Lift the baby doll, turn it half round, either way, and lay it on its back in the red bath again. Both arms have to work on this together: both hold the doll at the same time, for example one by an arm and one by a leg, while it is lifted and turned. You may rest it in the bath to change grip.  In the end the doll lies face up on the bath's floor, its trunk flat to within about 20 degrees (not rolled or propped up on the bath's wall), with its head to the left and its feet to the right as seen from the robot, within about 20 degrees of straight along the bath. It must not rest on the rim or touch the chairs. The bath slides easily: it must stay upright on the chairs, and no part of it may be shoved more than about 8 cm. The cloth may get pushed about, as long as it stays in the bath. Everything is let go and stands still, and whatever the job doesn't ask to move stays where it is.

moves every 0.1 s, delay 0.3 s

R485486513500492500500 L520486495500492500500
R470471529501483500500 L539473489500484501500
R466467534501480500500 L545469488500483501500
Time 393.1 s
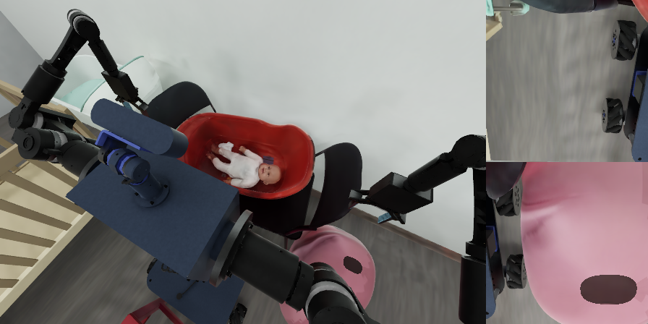C557 R599656301498600501587502451085 L381656415500600499590500456086

R465466533501480499500 L545469488500483501500
R480480519501484499500 L525483492500468501500
R495495506501487500500 L505497497500453501500
R500499502501489500500 L499501499500449501500
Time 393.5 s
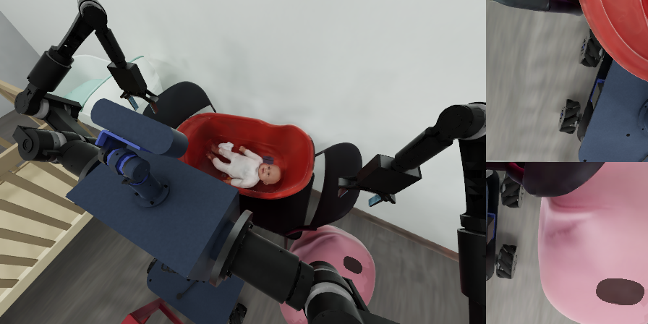C557 R585643313498600501597502475085 L400643411501600499599499484085

R500499502500489500500 L499502499500449501500
R499499502500488500500 L499502499499449501500
R499499502501488500500 L499501499499449501500
R500499502501489500500 L500501499500449501500
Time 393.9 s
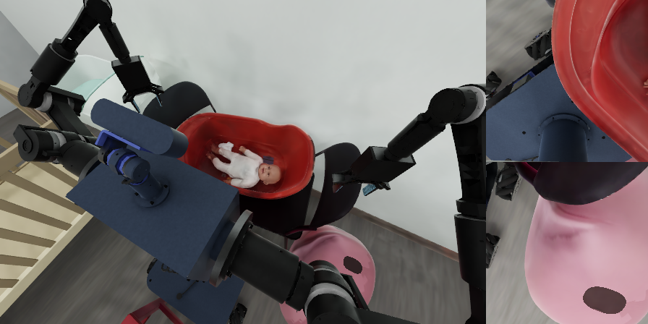C557 R584642315498600501600502497085 L401642410501600500574500567085

R500498502501489500500 L500502499500449501500
R500498501501488500500 L499502499500449501500
R500499501500489500500 L499501498500449501500
R500499502500489500500 L500501498500449501500
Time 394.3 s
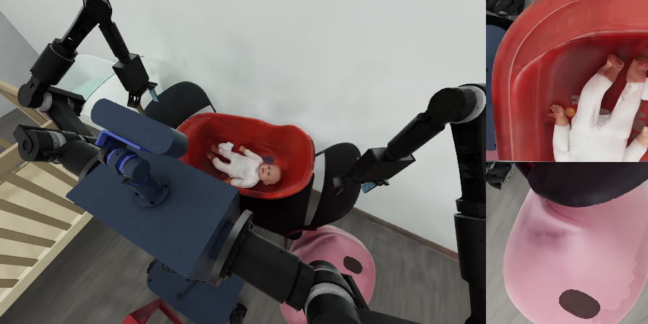C557 R584642315498600501599502515085 L401642411501600499500501600085

R499499502501488500500 L500502499499449501500
R499499502501489500500 L499502499499449501500
R500499502501489500500 L499501499500449501500
R500499502501488500500 L499501499500449501500
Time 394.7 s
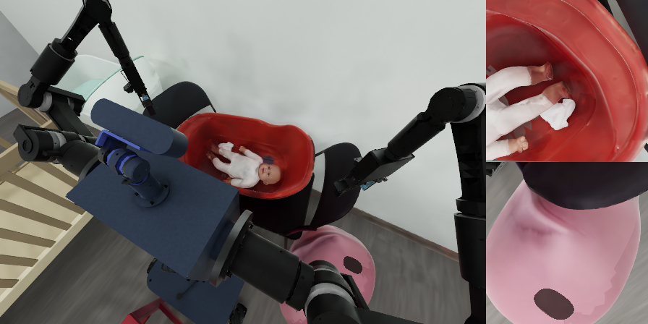C557 R584642315498600501595502530085 L401642411501600499434501575085

R500499502501488500500 L499502499500449501500
R500499502500489500500 L500502498500449501500
R500499501500489500500 L500501498499449501500
R499499501501494500500 L499501499499472501500
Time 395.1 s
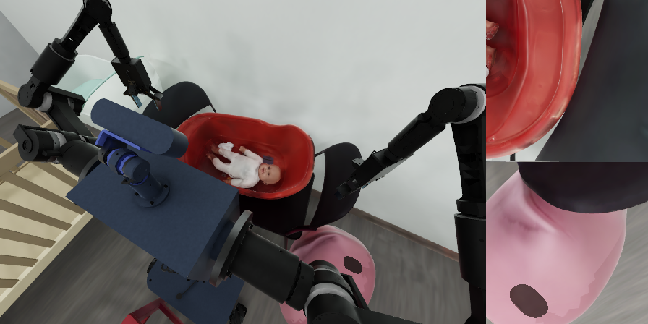C557 R584642315498600501588501548085 L401642411501600500400501491085

R499499502 L499502499500496501500
R500499502 L499502499
R500499502
R500499502
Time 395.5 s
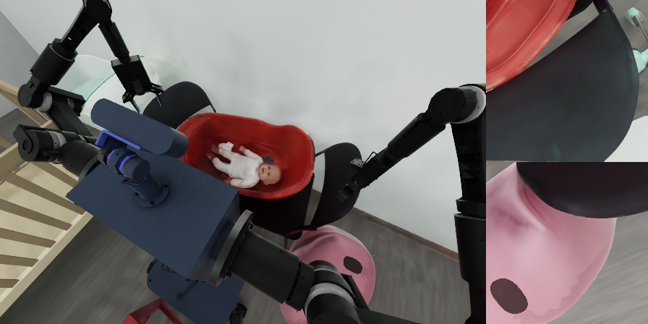C557 R584642315498600501584501555085 L401642411501600499409501458085

R500499502
hold
L503503501
L511509507501496502500
L520518515501491504500
L530529520502489505500
L540540521503487505500
L549551519504486505500
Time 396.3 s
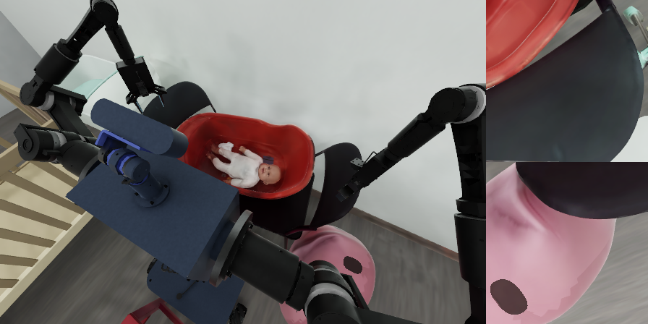C557 R584642315498600501584501554085 L405646414498600500413498452085

L555561514504486504500
L560569505504486503500
L563574494504487502500
L563577482503489501500
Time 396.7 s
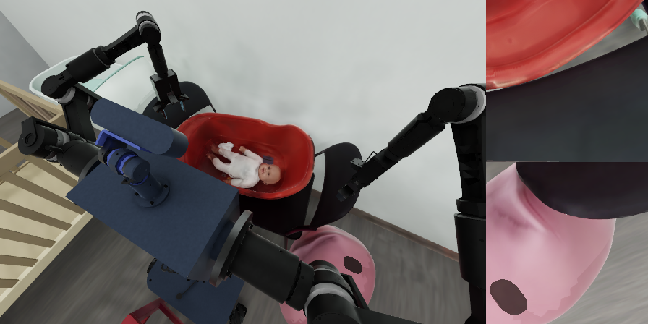C557 R584642315498600501584501554085 L426667422491599505426496432085

L561575472503491499500
L557569464502492497500
L551561459500493496500
L542550458499495497500
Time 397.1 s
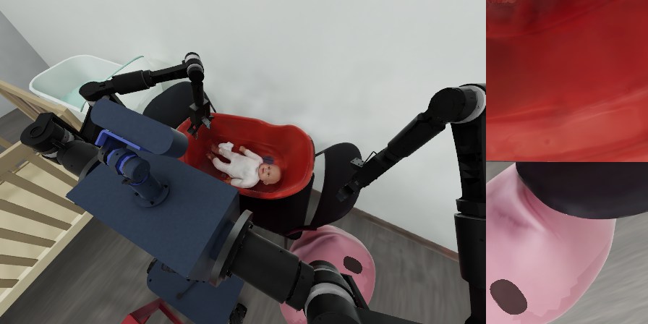C557 R584642315498600501584501554085 L452699417488599508442500419085

L530535466499496498500
L518519479
L506507492
L501502498
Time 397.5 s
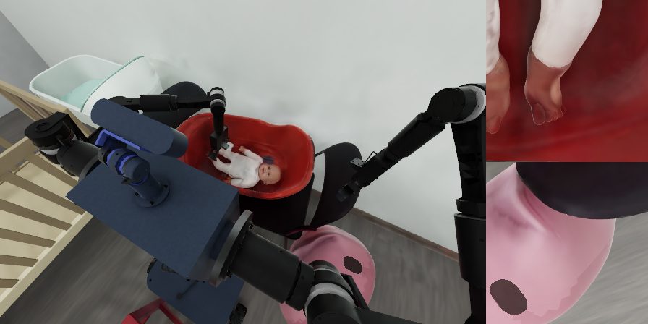C557 R584642315498600501584501554085 L470721401492599507450502413085

hold
hold
hold
R500501504
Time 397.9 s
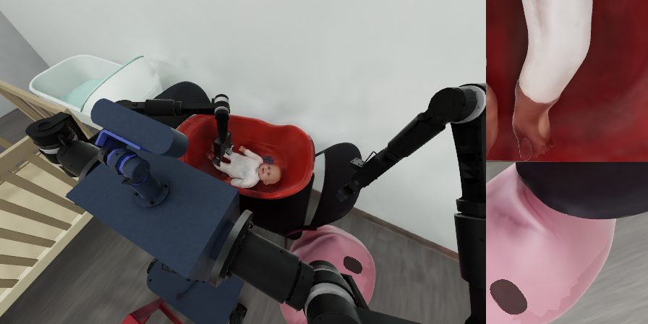C557 R584642315498600501584501555085 L472722399492599507450502413085

R499505515501499499500
R498511529503499499500
R497517543504499500500
R495524555505498500500
R491531565506497499500
R485538572507496500500
